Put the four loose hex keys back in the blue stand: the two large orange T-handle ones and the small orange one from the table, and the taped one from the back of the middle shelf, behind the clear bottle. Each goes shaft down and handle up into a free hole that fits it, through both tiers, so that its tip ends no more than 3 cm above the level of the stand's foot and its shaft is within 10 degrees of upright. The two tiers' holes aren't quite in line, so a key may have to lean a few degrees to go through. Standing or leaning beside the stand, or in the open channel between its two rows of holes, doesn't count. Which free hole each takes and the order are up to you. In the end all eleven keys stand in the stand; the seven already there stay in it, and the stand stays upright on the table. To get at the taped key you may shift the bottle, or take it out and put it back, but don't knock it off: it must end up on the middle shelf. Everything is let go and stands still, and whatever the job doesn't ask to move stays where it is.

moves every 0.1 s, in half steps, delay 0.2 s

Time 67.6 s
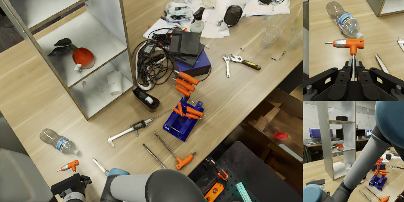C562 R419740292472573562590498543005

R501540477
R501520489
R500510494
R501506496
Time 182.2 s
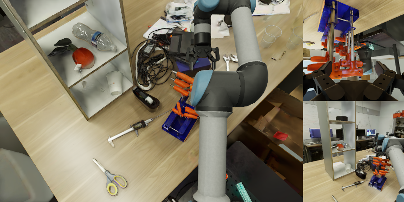C562 R554706398498543410600495495084

hold
hold
hold
hold
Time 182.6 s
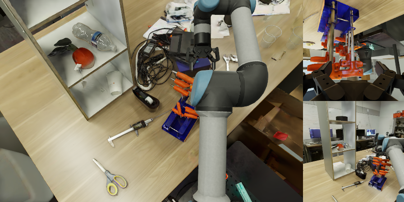C562 R554706398498543410600495495084

done
